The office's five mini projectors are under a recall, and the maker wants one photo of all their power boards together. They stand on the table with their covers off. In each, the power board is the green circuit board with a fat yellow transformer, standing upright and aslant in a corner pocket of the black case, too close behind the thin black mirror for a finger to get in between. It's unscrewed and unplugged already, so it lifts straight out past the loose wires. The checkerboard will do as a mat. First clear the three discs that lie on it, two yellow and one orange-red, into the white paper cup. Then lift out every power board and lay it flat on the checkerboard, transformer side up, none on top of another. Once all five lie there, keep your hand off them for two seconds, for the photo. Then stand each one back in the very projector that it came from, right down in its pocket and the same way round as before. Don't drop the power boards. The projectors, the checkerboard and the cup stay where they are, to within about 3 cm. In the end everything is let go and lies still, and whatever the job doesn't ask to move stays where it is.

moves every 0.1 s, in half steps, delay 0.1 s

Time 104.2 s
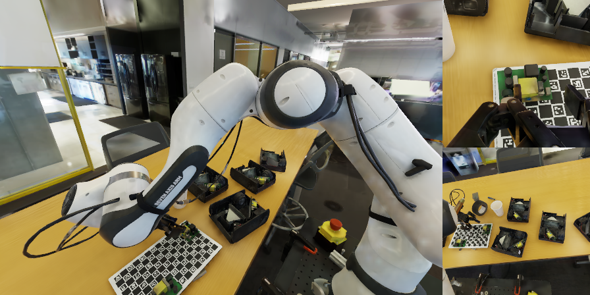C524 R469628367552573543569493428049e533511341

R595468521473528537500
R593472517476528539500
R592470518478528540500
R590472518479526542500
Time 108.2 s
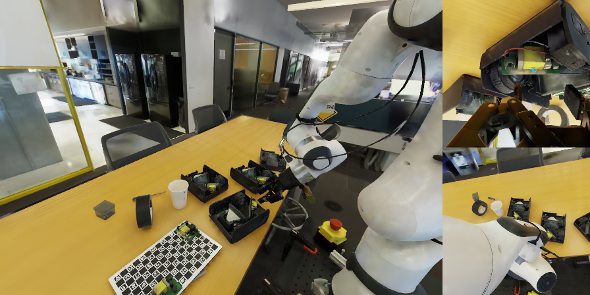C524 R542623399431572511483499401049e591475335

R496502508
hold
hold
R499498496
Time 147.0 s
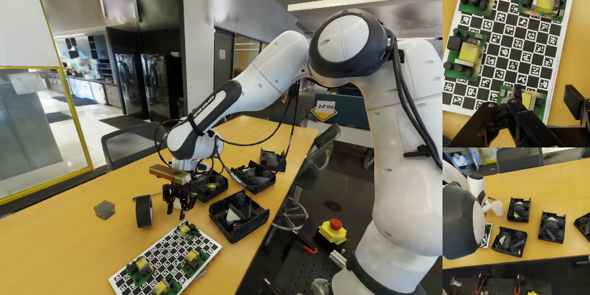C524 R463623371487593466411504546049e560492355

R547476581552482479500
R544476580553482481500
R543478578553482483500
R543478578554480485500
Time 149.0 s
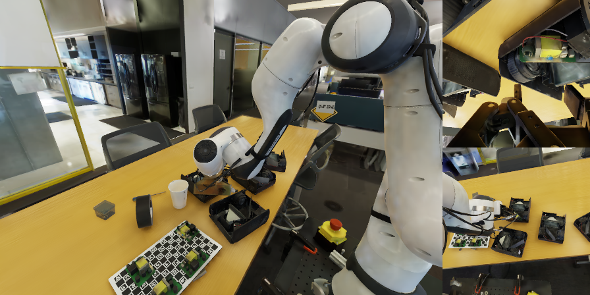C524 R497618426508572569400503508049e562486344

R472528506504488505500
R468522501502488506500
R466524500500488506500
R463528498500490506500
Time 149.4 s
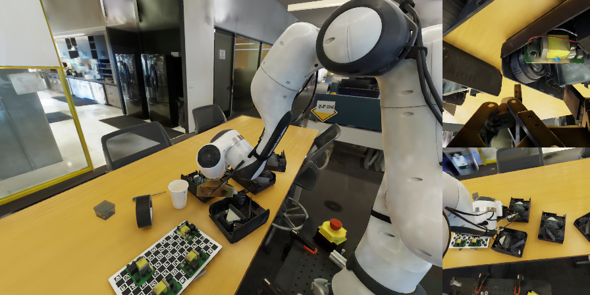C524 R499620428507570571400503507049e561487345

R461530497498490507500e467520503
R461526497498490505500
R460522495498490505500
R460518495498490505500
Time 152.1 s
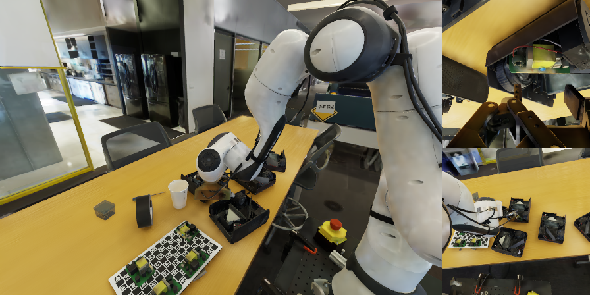C524 R494624428502571570400500503049e557489345

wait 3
R497508503
R496516506
R495528508501502502500
R493538509
R491538512
R490538514
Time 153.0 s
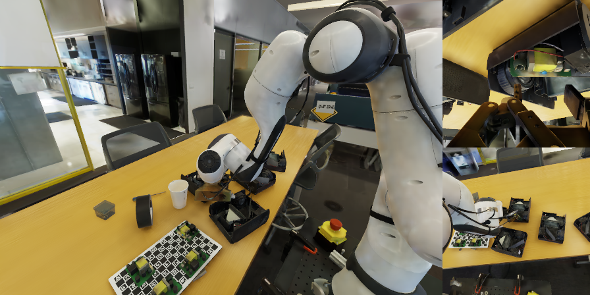C524 R495625427502571570400500503049e556490345

R485534518
R486532520
R486534520
R488534519
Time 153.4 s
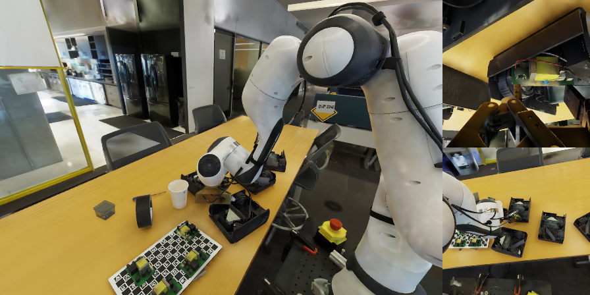C524 R495628427503571570400500503049e554491346

R490530519
R490528519
R492526518
R492522518
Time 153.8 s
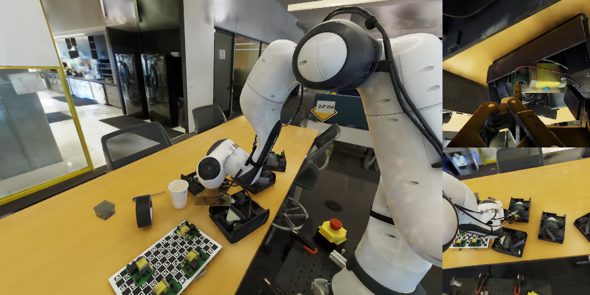C524 R495631428503571570400500503049e553493347

R492518518
R490516519
R490514519
R493514515
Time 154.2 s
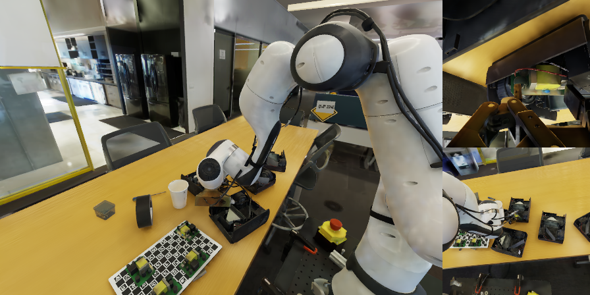C524 R495632428502571571400500503049e552494348

R495512510
R498508505
hold
hold
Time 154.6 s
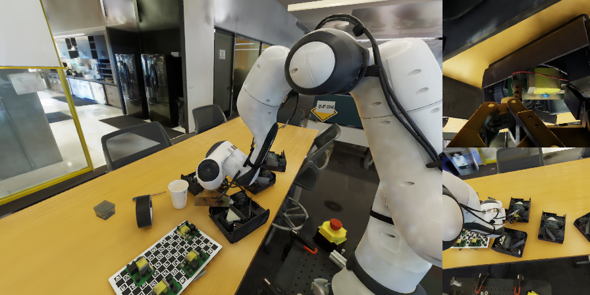C524 R494634430502571571400500504049e551495349

R499498496
R499498496
R499498496
R499498496
R499498496
R499498496
R499498496
R499498496
R499498496
R499498496
R499498496
R499498496
R499498496
R499498496
R501498496
R501498497
hold
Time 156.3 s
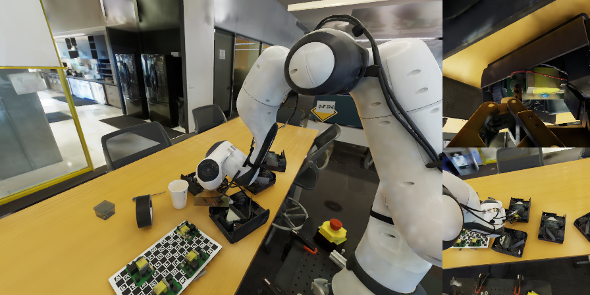C524 R493633430502571571400500503049e551495349

hold
R504498499
R504498499500500500460
R504498499500500500460
R504498501502500499460
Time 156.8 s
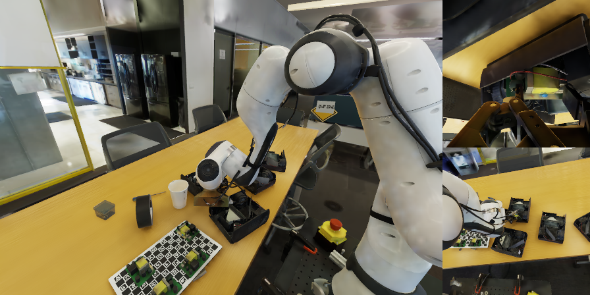C524 R493634430502571570400499503041e551495349

R508498505502502499465
R509498507502502499466
R508498505502502499466
R506498506502502499466
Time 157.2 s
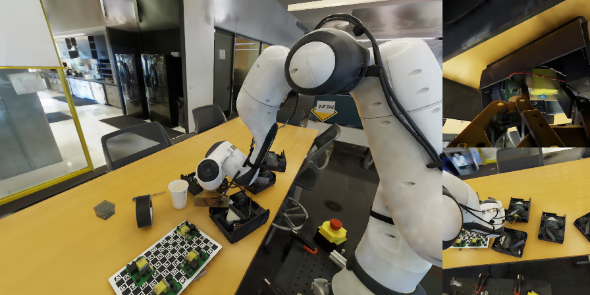C524 R493634429502571570400499503035e551495349

R504498505
R503498503
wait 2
R503490501
R506484498
R507466495
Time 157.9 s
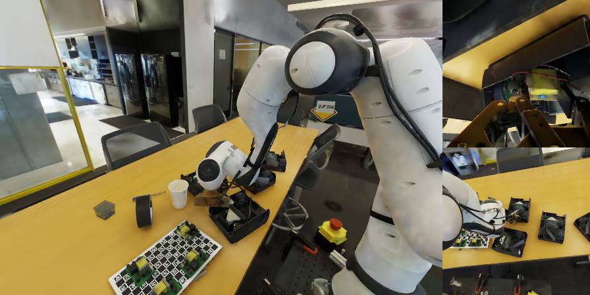C524 R494633429502571570400499503035e551495349

R508450493
R509430495
R507414495
R502396487496500495490
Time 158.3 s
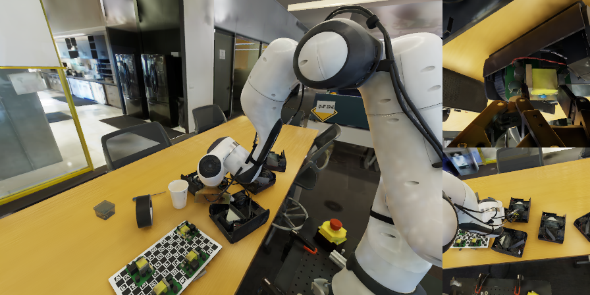C524 R494627429501570571400498504035e555491347

R498384477494500496490
R485406452482506496490
R474432429471512496490
R475462430471510496490
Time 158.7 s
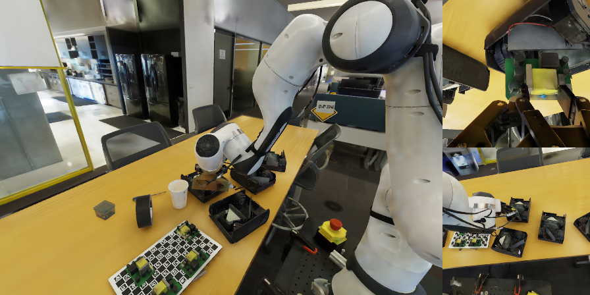C524 R493613427503574567400497507035e562485342

R469482426465510498490
R468494424459514498490
R463500422453516500490
R454498421452516503490
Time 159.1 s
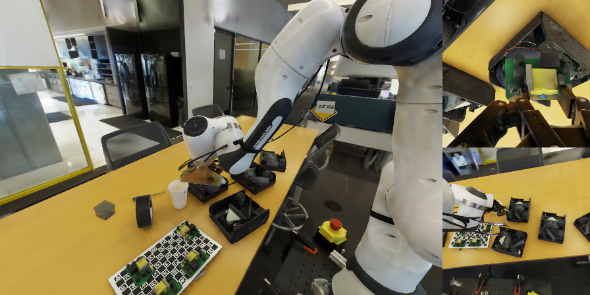C524 R489610415507585552401498516035e565482338

R447498426451516505490
R445500426450518508490
R444504427450518510490
R441508426449518512490
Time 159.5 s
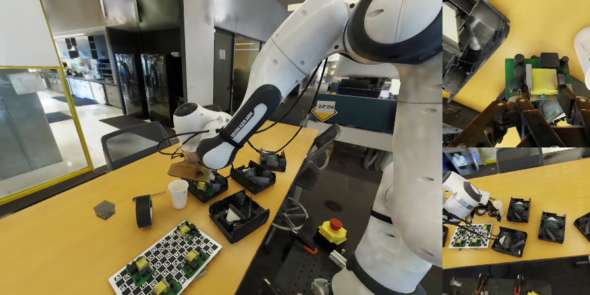C524 R483610401509595529404500528035e565482338

R439514426449518512490
R435520426448518515490
R433524427449518517490
R431526427447518519490
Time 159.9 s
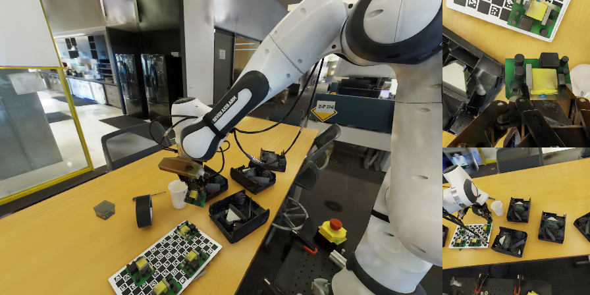C524 R477611389504600505408502539035e565482339

R431528427447518519490
R431528427448518521490
R431532427448518525490
R430534430448518527490
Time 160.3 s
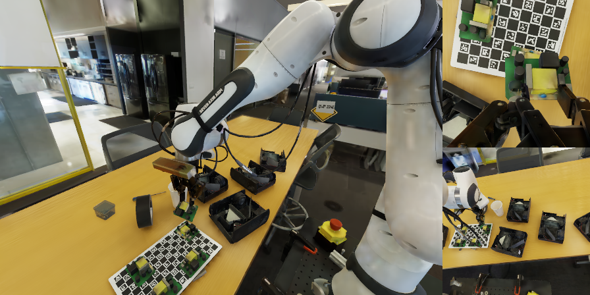C524 R471615376494598481413504548035e563485342

R429538434451518529490
R429544439452520532490
R429552445455522534490
R433560450455524535490
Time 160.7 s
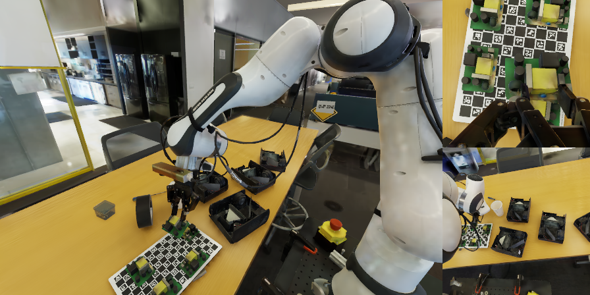C524 R465620364481589459417508555035e560489348

R445570465463520533490
R454572478472518527490
R460566489478514523490
R462552495482512521490
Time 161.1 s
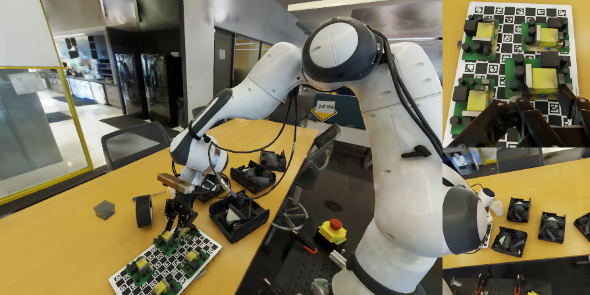C524 R461631356468577446421510561035e558496357

R460534500487510517490
R460524508493510515490e486538533
R460520512496508512490
R462518514498508511490
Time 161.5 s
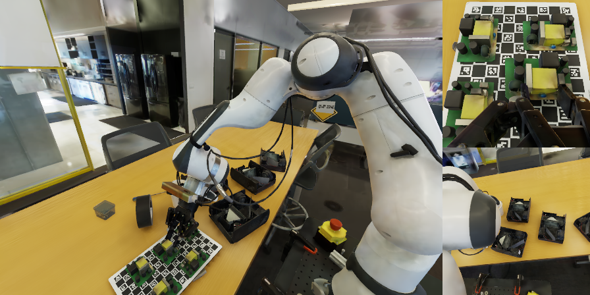C524 R461637354463573442422510562035e557501363

R465520515499506509490
R467522514499506509490
R467522514499506509490
R469524515501506508490
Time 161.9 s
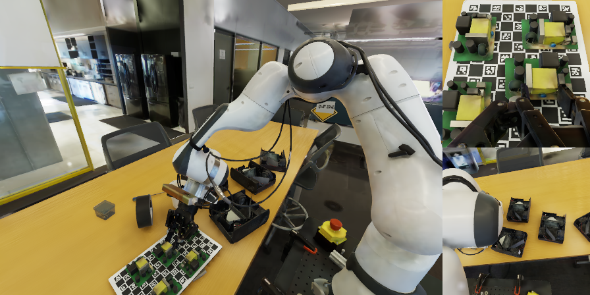C524 R460639354462572442422510562035e556503364

R468520516501506508490
R468514516501506508490
R468508516501506508490
R469508515501506508490
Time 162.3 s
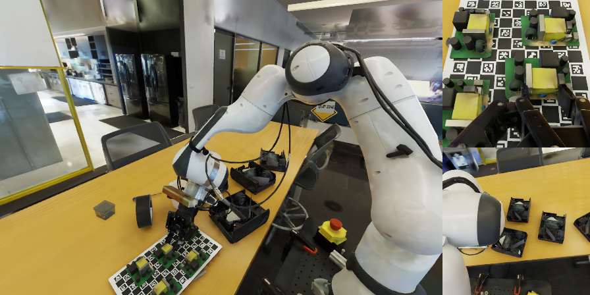C524 R460641354462572442422510562035e555504365

R469508514501506508490
R469508514500506506490
R474506510500504506490
R481504507
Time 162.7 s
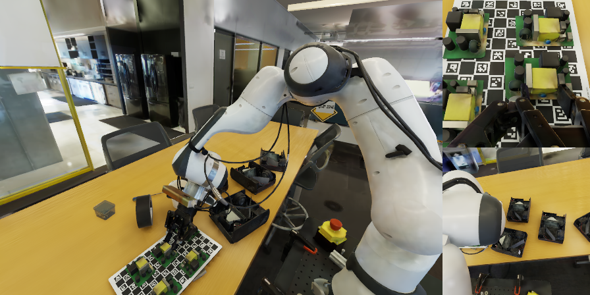C524 R458642355460571442423508563035e555505366

R488504502
R496502499
hold
R504502499
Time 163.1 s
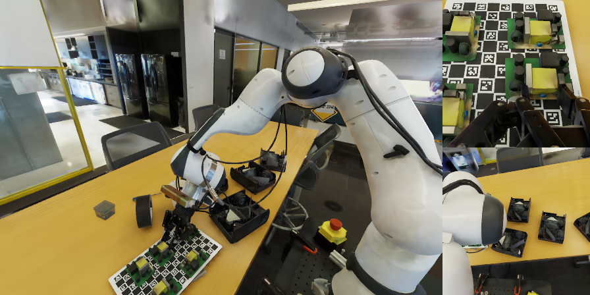C524 R456642356458570443424507564035e554506367

R504502499
R504502499
R504502499
R504502499
R504502499
R504502499
R504502499
R504502499
R504502499
R504502499
R504502499
R504502499
R504502499
R504502499
R504502499499500498515
R504502499499500498515
R504502499499500498515
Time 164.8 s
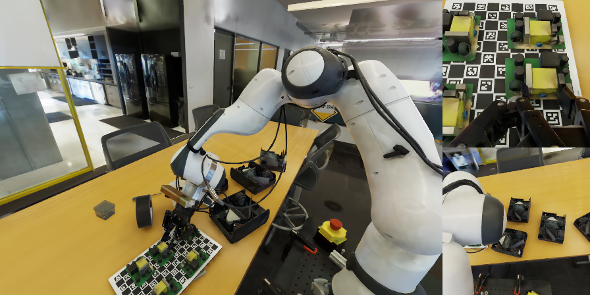C524 R456642356458570443424507564038e554507367

R503498501500500500508
R498492505
R496490506
R496488506
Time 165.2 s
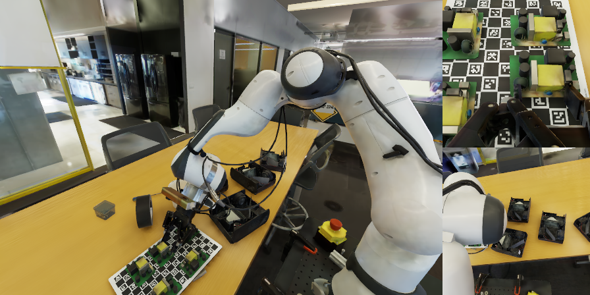C524 R457644355459571443424507564049e554507367

R496488506
R496490506
R497490503
R498494501
R503490503
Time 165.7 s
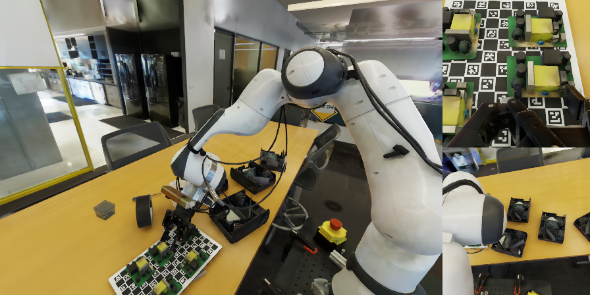C524 R456643356458571443424507564049e554506367

R507488508
R518460519
R528436530
R539408537
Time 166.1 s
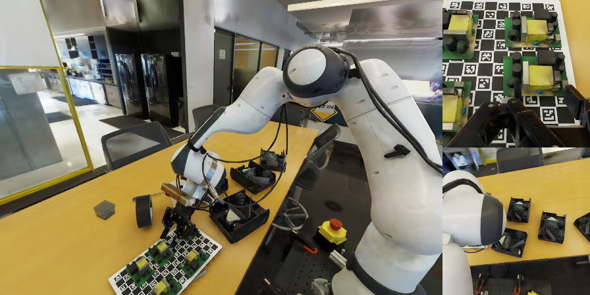C524 R456640358457571444424505565049e555505366

R550392539497496497500
R554408536496496495500
R553430530495498493500
R543462514495498493500
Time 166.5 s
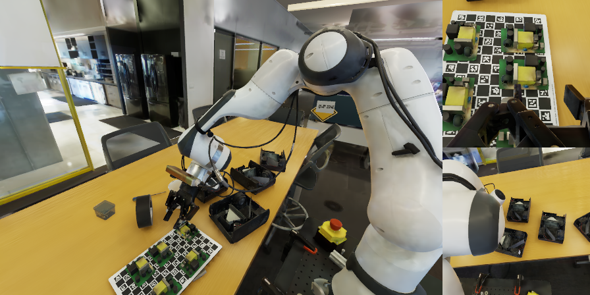C524 R459626366456570444423503564049e561497363

R534486500495498491500
R526500490495498491500
R521504488495498493500
R517504489495498493500
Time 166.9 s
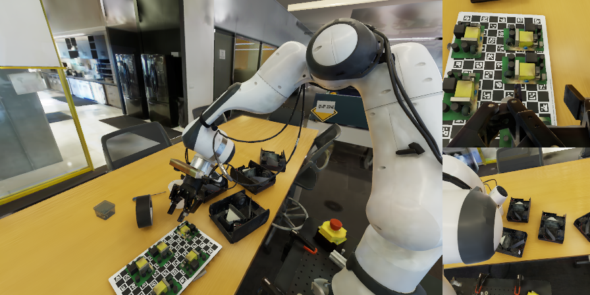C524 R462623368456570444423504564049e564494361

R516502490496500495500
R512500493
R509498497
R506498498
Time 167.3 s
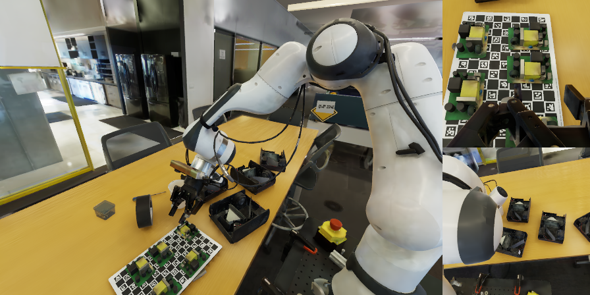C524 R463623367458570443423506564049e564494361

R504498501
R502498499
hold
hold
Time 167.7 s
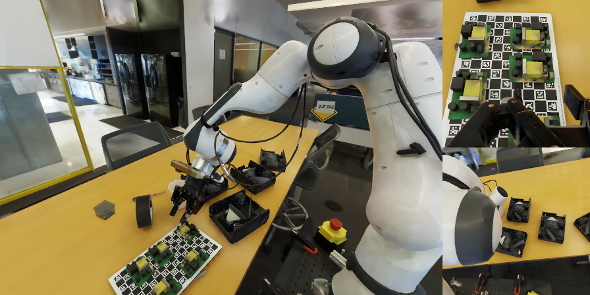C524 R464623366458570443423507564049e564494361

hold
hold
hold
hold
